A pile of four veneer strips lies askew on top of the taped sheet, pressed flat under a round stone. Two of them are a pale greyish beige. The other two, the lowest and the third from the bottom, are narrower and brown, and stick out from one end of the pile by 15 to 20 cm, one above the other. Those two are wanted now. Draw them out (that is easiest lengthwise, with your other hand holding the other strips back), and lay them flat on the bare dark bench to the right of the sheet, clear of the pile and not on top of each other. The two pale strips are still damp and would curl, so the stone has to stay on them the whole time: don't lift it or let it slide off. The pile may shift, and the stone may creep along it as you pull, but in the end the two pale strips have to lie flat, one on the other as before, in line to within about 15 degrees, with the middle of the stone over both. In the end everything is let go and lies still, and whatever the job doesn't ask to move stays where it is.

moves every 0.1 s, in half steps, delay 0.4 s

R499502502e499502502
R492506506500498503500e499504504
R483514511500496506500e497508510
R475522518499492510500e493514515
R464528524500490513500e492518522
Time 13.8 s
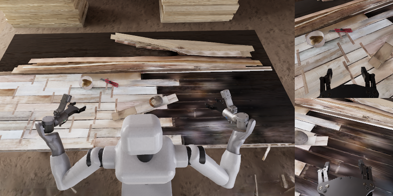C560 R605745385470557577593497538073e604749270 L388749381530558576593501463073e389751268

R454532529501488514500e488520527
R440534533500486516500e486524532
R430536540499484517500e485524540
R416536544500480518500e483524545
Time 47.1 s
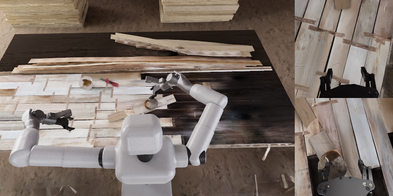C560 R501775416443582507510498600072e585689353 L368781360547587517533500405071e371682289

R433512446500474500500e444502510
R453508460500482500500e461502506
R475506477500488500500e476502503
R491504492e489502501
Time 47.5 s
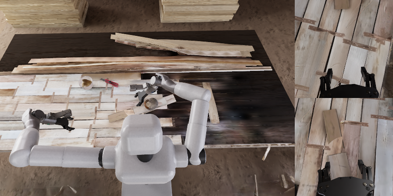C560 R479777403442581489481500598072e568688359 L368781360547587517533500405071e371682289

hold
hold
hold
hold
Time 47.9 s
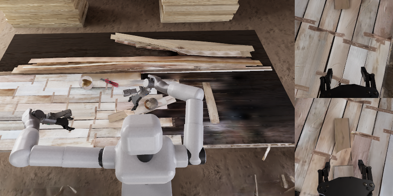C560 R468779394444581481467500594072e560689361 L368781360547587517533500405071e371682289

L502502501498498499500e498504499
L508508499498496499500e497510495
L518516500498492496500e495518488
L528526498495490493500e492526485
L541534501494488492500e492536485
L554538507492488491500e489544485
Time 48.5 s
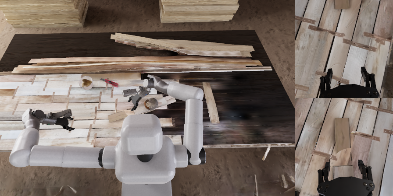C560 R468779394444581481467500594072e559689361 L368782360547587517533500406071e371683288

L571538513492492491500e491550489
L584536521494494492500e491554495
L595532528492496494500e493556505
L605524534491500495500e494556516
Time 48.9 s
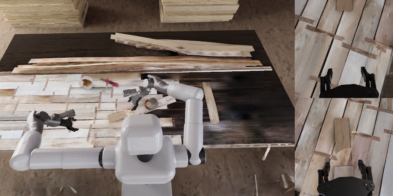C560 R468779394444581481467500594072e559689361 L374787359549585517541495409071e370688286

L610514540494504498500e496552526
L609504542496508502500e499546536
L604496541496510507500e502538544
L600488540498512512500e504528551
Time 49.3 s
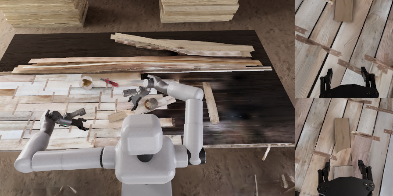C560 R468779394444581481467500594072e559689361 L388794362551585514545488412071e368697285

L590478539503512515500e506516555
L573470538506512518500e507506553
L559468532506512521500e509500552
L546468529506510521500e508494549
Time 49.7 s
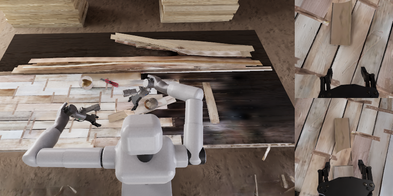C560 R468779394444581481467500594072e559689361 L408797370550586508542484411071e368707291

L536470525506510518500e509490542
L524474521507508516500e508488533
L515480513505504512500e506488524
L508488506504502508500e504492514
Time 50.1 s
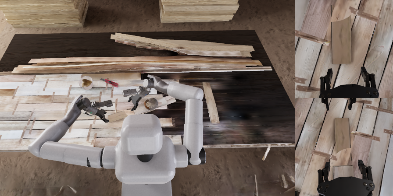C560 R468779394444581481467500594072e559689361 L423792377538592506537491408071e369709302

L503494503e502498507
L502500501
hold
hold
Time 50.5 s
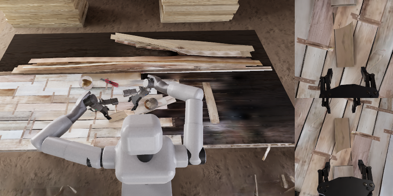C560 R468779394444581481467500594072e559689361 L429787381527596509533499406071e371707309

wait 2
R500504500 L500502500
R500508500 L501506498499500502500
R500510500 L501508498499500504500
R500508500 L500508500
R500508500 L501508498
R500508500e507514501 L500510497497500503500
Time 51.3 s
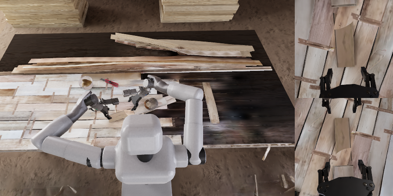C560 R468780394444581481467500594072e559689361 L429787381526596509533500406072e371707310

R500510500e507516501 L500510497
R497506500 L500508497499500504500
R500506503 L500510497
R500506503 L503510497497502503500
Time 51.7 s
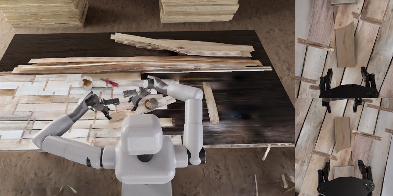C560 R468782394445581481467500594072e559690361 L429788381524597509533500406072e371707311

R499506502 L501510496
R500508500 L500508497497500503500
R500508500 L498508499
R500508500 L500508500500500503500
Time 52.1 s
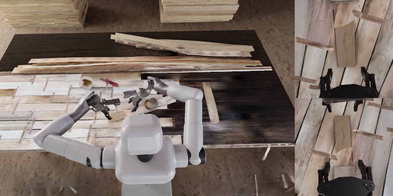C560 R468783394445581481467500594072e560692361 L429789381522597508533501406072e372708312

R500508500 L498510499499500504500
R500510500 L500510497
R500508500 L501508496
R500508500e504514501 L500508497499500504500
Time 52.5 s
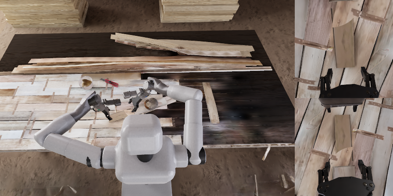C560 R468785394444581481467500594072e560693361 L429790381520598507533500406072e372708313

R499508502e507516501 L500510497
R497506500 L501510498
R499506502 L500510497497500503500
R500506503 L501510498
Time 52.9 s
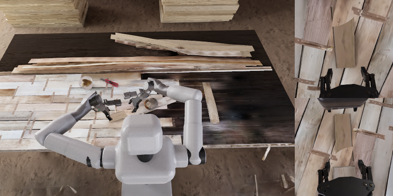C560 R468787394445581481467500594072e559695362 L429792381518598506533500406072e373708314

R500506503 L501508498497500503500
R500508500 L500508497
R500508500 L500510497499500504500
R500508500 L498510496e504490508
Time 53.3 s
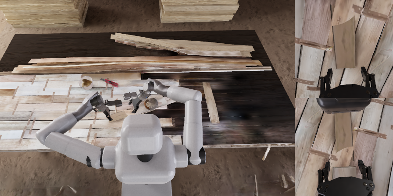C560 R468789393445581480467500594072e560697362 L429793381516599506533500406072e373708316

R499508502 L500510497e505488510
R500510500 L499506502499502504500
R500510500 L500506500
R500510500 L501506498
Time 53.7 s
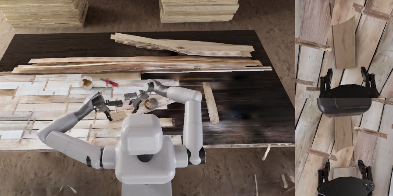C560 R468790393444581481467500594072e560698362 L429795380514599505533500406072e374708317

R500508500 L498508499499500504500
R500508500 L500510497
R502508501e506516500 L501510498
R500508500e506516500 L498508499497498503500
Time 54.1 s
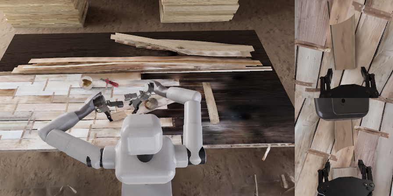C560 R468792393444581481467500594072e559699362 L429796380512599504533500405072e375707319

R497506500 L500508497
R500506503 L500508497499500504500
R499506502 L498510496
R499506502 L500510497
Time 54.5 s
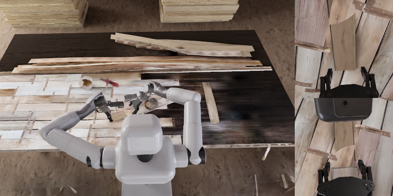C560 R468794393445581481466500594072e559701362 L429798381510599504533500406072e375708320

R499508502 L500510497497500503500
R499508502 L501510498e507490514
R500510500 L500508497497502503500e507488514
R500510500 L497506500
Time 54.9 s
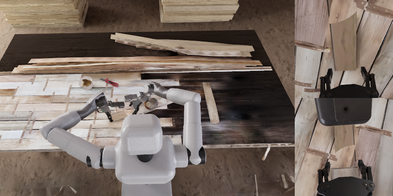C560 R468795393445581481467500594072e560702362 L429799380507600503533501406072e376708322

R500510500 L500506500500500503500
R500508500 L500508500499500504500
R500508500 L501508498
R500508500 L500510497499500504500
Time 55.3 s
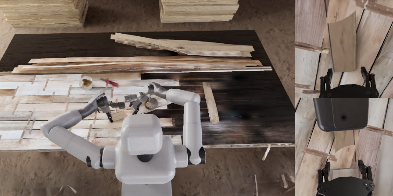C560 R468797393444581481467500594072e559703362 L429800380506600502533500406072e377707324

R500508500e504516498 L498510496
R500510500e504518498 L500510497
R499506502 L500510497497500503500e508488512
R500506503 L500508497e508486515
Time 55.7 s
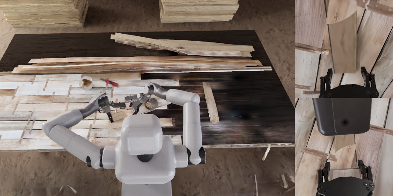C560 R468799393444581481467500594072e559705362 L429802380503600501533500406072e378707325

R499504502 L497504503
R497506500 L497506500
R499506502 L500508500
R499506502 L501508498
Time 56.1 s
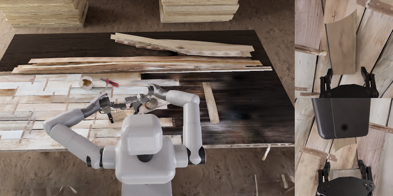C560 R469801393445581481467500594072e559707362 L429803379502600500533499406072e379707327

R499504502 L500508500
R500504500 L500506500e506490508
R500506500 L498506499e505488510
R500506503 L496504502
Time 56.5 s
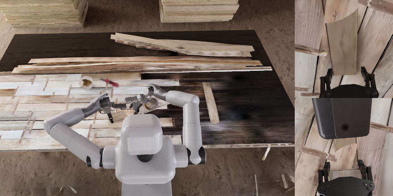C560 R468802393445581481467500594072e559708362 L429804380501600500533500406072e380706328

R499506502 L499506502
R500504500 L500506500
R500504500e507514498 L501508498
R500500500 L500500500
